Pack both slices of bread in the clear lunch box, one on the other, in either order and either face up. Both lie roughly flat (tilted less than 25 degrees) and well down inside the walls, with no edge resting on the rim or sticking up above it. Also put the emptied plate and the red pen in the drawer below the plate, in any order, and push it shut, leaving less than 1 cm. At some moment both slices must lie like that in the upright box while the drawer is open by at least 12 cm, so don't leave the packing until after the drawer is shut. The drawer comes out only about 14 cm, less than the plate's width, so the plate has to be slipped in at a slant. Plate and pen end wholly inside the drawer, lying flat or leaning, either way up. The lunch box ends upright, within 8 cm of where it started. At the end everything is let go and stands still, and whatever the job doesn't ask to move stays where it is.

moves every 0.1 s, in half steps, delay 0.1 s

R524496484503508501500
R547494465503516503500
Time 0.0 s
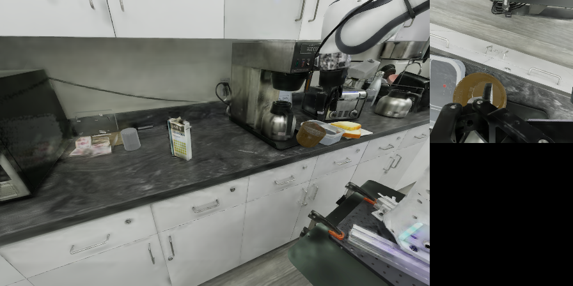C529 R602561402519598502422516439088e649457302

R572490449506522504500
R566486453506520504500
R577484458508528506500
R587486465511534507500
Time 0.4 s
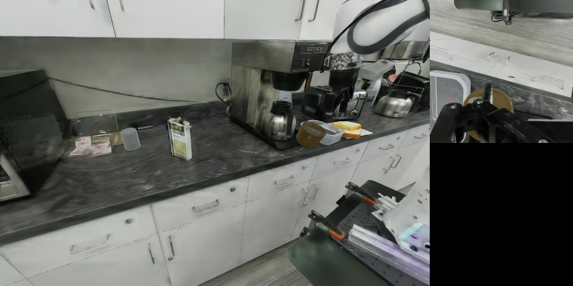C529 R609560397517598502417515446088e652460295

R578490474510532505500
R586494493510538505500
R589498508512542504500
R571500512509534503500
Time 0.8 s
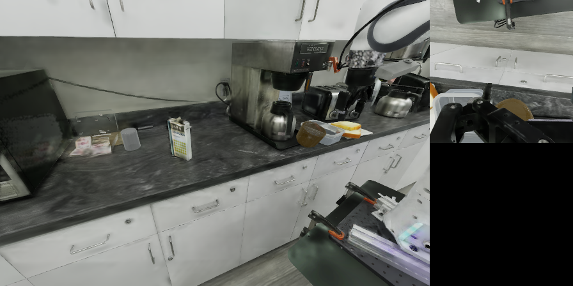C529 R620559395514599503409514461088e654466284

R575502522510538505500
R578504531513542506500
R564502527509534503500
R571504529510538505500
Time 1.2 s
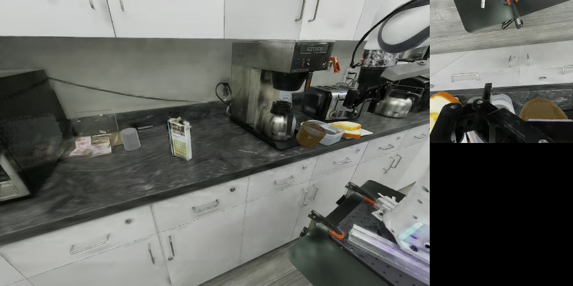C529 R630559398512599505403512479088e652468280

R576504534512542504500
R563504530509536503500
R570508534509538503500
R576510540510544505500
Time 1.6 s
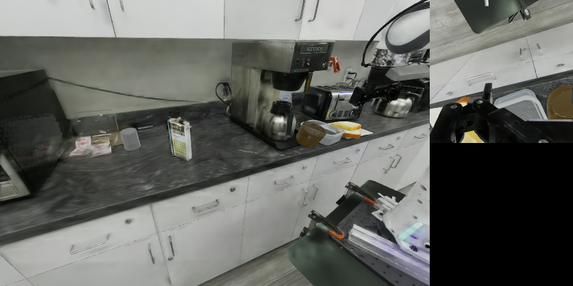C529 R639559402510599508401510498088e648467280

R562510534508534504500
R570512538508538504500
R574510545508544504500
R584510556510550505500
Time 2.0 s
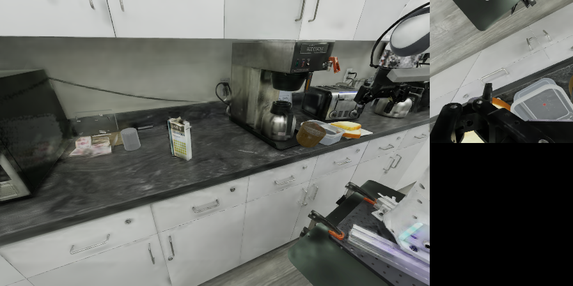C529 R647560405508599511401506514088e645466281

R592510562510554505500e487460574
R592510567508554506500
R590512569509554508500
R590514573509554508500
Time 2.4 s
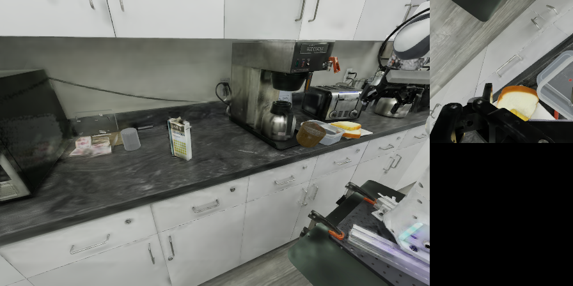C529 R659561413507598517409499541088e642462288

R588514576508556506500
R585516577509556508500
R581518580509556508500
R578520582509554509500
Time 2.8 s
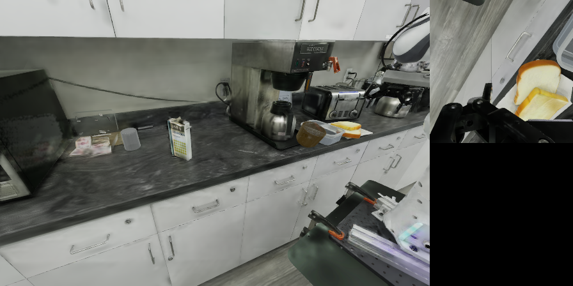C529 R670563422508597522423492563088e642457300

R578520582509554509500
R578520584509556509500
R578520584509556509500
R575520580508552510500
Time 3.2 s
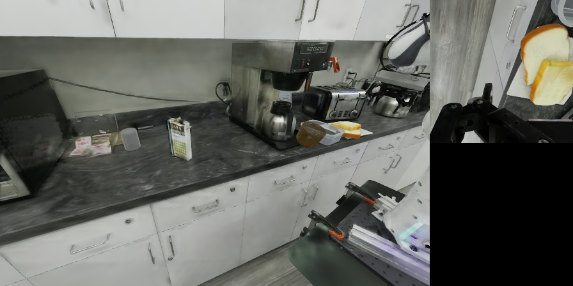C529 R680565433509596526443484580088e642454313

R569518574507546508500
R561516564506540506500
R545512548504528505500
R539510540503524503500
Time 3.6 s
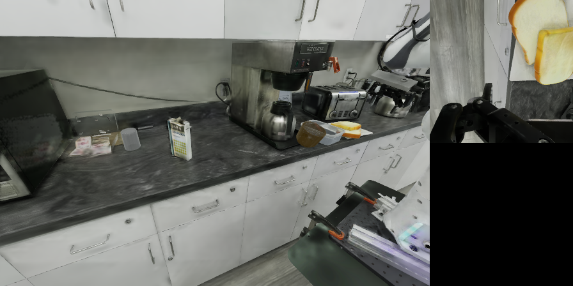C529 R688567441511596527462479590088e643454324

R535508535503522503500
R532506532503520503500
R529506530503518503500
R528506528503516503500
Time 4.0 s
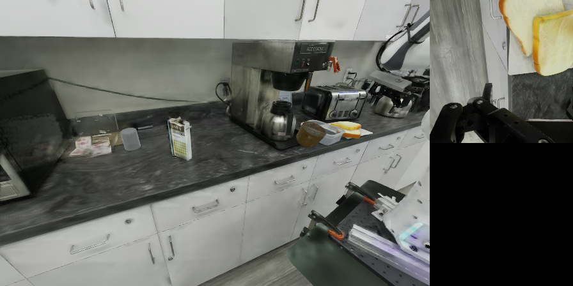C529 R691568445512595528470477593088e644454330

R528506527503516503500
R528506527503516503500
R527504525503516503500
R523504520503512501500
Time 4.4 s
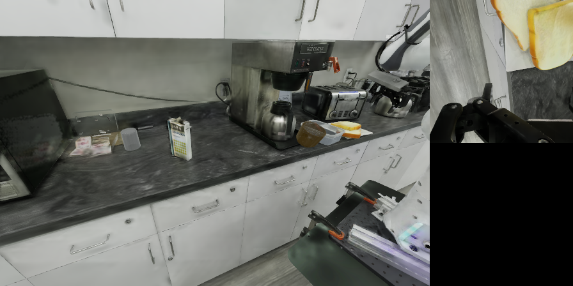C529 R693568447513595528476475594088e644454332

R518502517503508501500
R515502512502506499500
R514502510
R514502510
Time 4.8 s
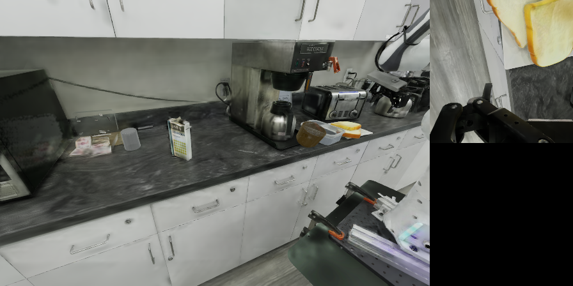C529 R694568449513595529478474594088e644454334

R513502508
R511502507
R508502506
R504502505
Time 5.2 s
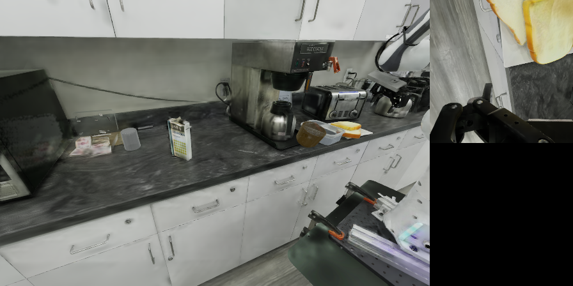C529 R695568449514595529480474594088e644454335

hold
hold
hold
hold
